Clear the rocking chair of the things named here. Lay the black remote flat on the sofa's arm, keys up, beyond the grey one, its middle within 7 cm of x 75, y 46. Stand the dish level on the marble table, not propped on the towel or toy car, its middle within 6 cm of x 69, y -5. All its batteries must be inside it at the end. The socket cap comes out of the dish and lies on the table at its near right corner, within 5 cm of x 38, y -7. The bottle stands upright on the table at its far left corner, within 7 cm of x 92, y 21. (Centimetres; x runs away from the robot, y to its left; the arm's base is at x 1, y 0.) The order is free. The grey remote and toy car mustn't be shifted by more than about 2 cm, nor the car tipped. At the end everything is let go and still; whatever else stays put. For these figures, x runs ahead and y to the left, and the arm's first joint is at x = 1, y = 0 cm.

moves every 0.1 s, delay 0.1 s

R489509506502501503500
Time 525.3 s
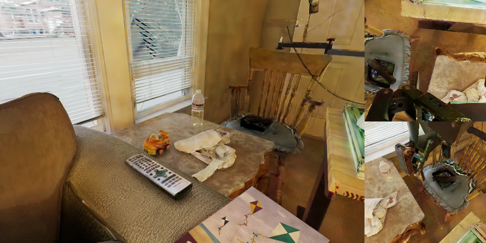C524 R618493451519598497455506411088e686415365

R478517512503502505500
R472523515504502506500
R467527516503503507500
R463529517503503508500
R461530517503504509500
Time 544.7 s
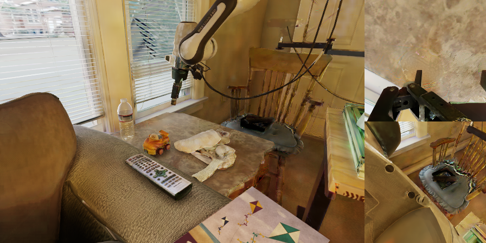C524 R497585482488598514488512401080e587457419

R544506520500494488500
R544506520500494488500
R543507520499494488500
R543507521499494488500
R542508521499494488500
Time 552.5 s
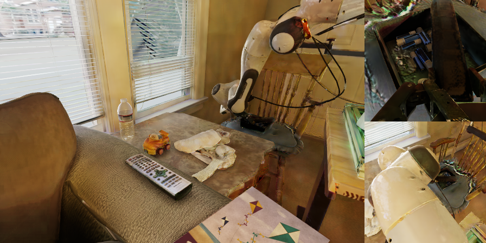C524 R610631536571564528536500407049e598502443

R500500500500500500460
R500500500500500500460
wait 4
R494481497
R488462495
R484448493
R484438489
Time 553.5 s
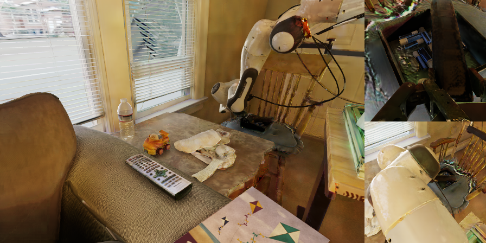C524 R608629537570565529537501407049e598500443

R490443486
R497453484498501497490
R505467483497501496490
R509477485497501496490
R510483486497500496490
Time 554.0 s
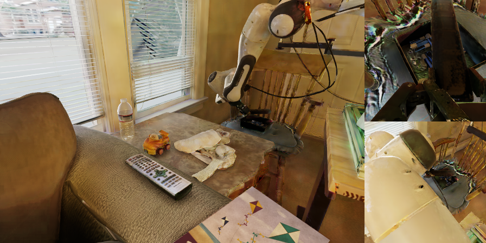C524 R602616537569566529536503407049e594489441

R509485488497500496490
R507485489498500496490
R505484490498500497490
R505485491498500497490
R506488493498500497490
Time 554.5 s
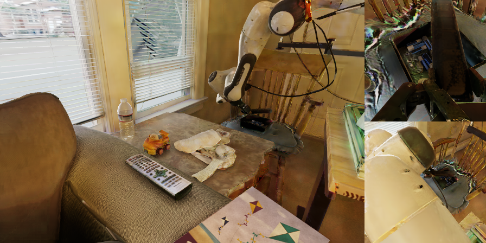C524 R603614535570565529537501407049e594487440

R506493495
R505499497
R503502500
R501503501
R499503502
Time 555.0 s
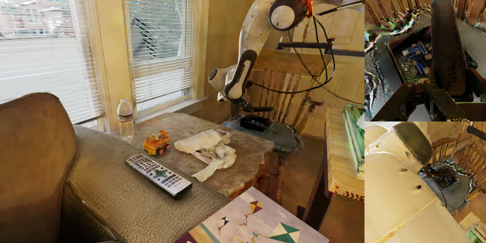C524 R605611533572564527536499407049e593484439

R498502503
R498502503
R498502503
R498502503
R498502503
R498502503
R499503503
R500503502
R500503502
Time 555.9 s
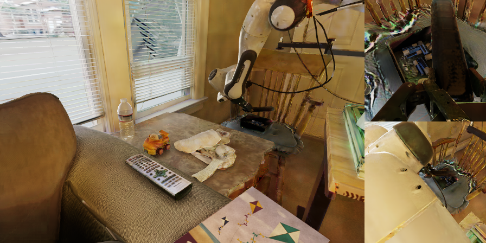C524 R604611533572564528537499407049e593484439

R501503501
R486491492497500506490
R472479483493499512490
R457467473489499518490
R449457462486500522490
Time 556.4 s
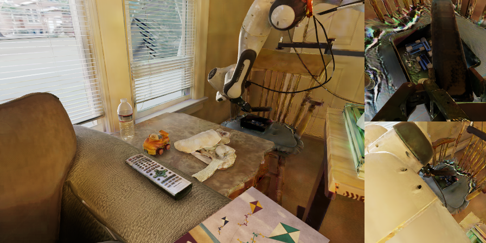C524 R600611534569567528539499408049e593482439

R447450454484501524490
R448449451483501525490
R450450449483500526490
R451451448483499526490
R451452448483499526490
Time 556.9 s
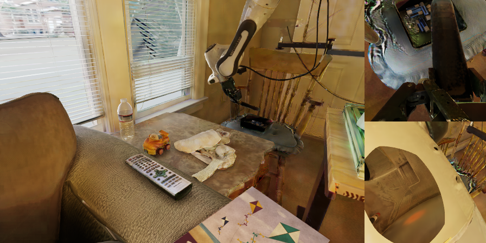C524 R578594522546587515541494409049e599460438

R451452448484499525490
R450452450484499525490
R450451451485498525490
R450451451485498524490
R451451452485498524490
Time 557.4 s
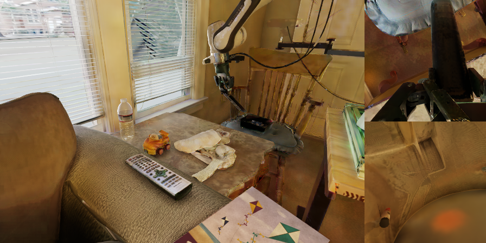C524 R558578509519598497545489411049e608445437

R451452451485498523490
R452452449485498523490
R457457451486498521490
R463462453488498519490
R468467456489498517490
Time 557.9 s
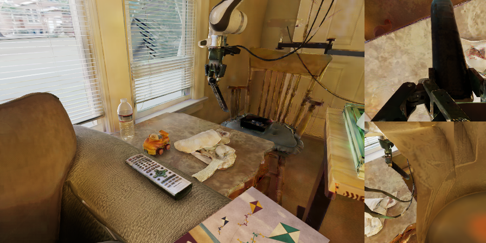C524 R538564496492598481550487414049e615437436

R470470456489498516490
R470472456489498516490
R471472456489499516490
R471474456489499516490
R472474455490499516490
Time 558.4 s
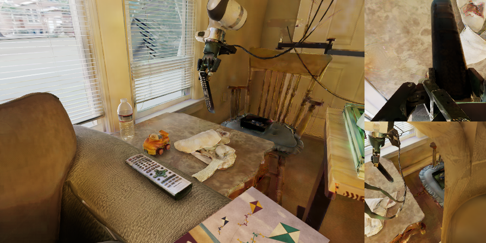C524 R525556483474591468554486417049e619435436

R472475455490498515490
R472477454490498516490
R472479453491499516490
R473481454491499516490
R473484454491499516490
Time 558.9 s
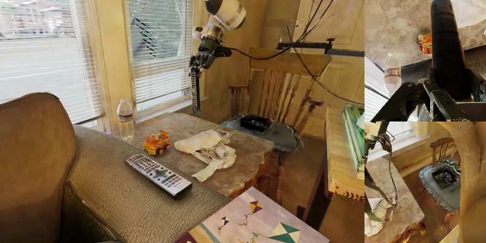C524 R513550469458579455559486421049e620434437

R473487454491500516490
R472490455491500515490
R472493455491500515490
R472495454491500515490
R472496454491500516490
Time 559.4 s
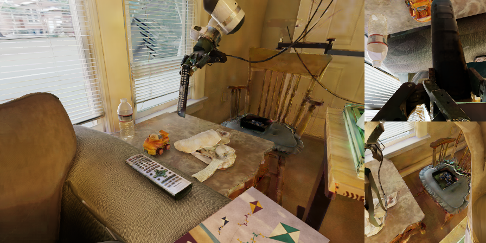C524 R503546454446564445563488423049e621436439

R472497454491500516490
R473498454491500515490
R473498454491501515490
R473498454491501515490
R473497453491500515490
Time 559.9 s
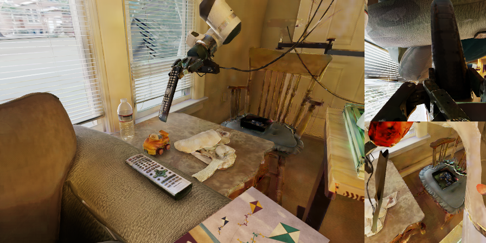C524 R492545438436545438566491425049e620442444

R473497453491500515490
R472497454491500515490
R470496455490501515490
R469495456490501515490
R468495457490501515490
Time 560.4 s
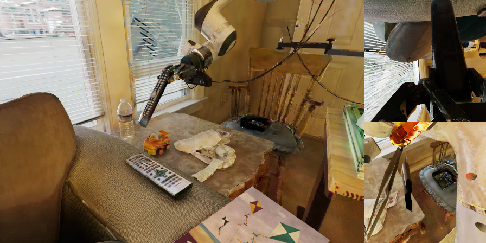C524 R484545424431528433569495427049e617450448

R467496457490501514490
R466497457491501514490
R464498456492500512490
R462499454493500510490
R461499454493500509490
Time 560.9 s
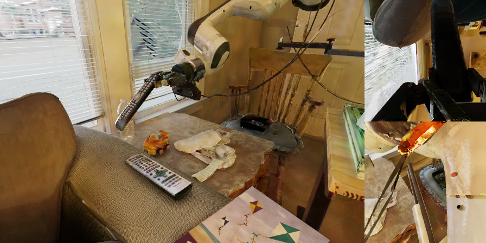C524 R474545408429509431570499428049e612465451

R460499455495500507490
R459501456496501505490
R458502458497501503490
R459508459498501502490
R459513460
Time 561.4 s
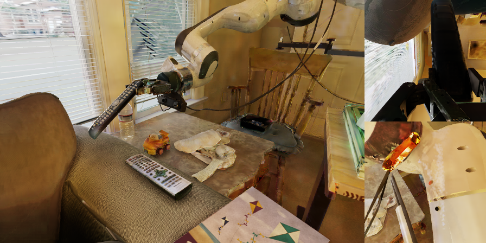C524 R463547396429501430570500429049e603476448

R463515464
R472523473
R481529482
R490535491
R497537495
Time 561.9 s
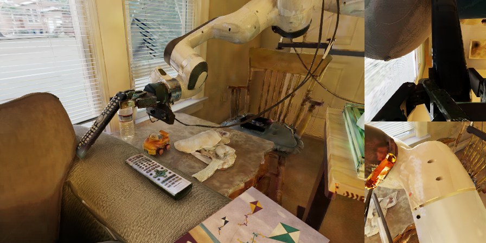C524 R453555388428499431569499428049e595486441

R501541496
R501543495
R499536493
R498532491503500499490
R496527489503500500490
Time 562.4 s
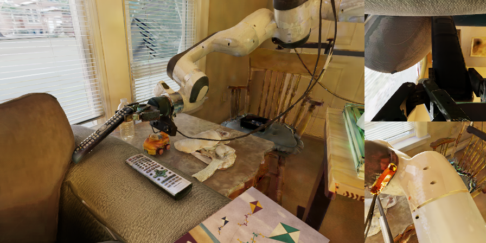C524 R456567391428498431569498428050e595494441

R495523488503499500490
R494520487503499500490
R493518486503499499490e486505483
R493516485503499499490e485503482
R492515485503499499490
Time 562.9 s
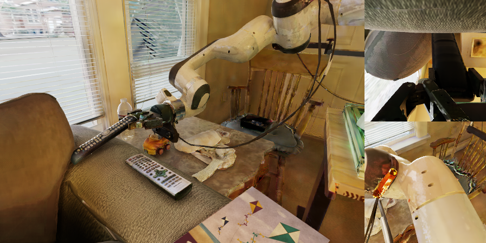C524 R457573392428497431569498428050e595498441

R492514484503499499490
R492514484503500499490
R492511484
R492510483
R492509483
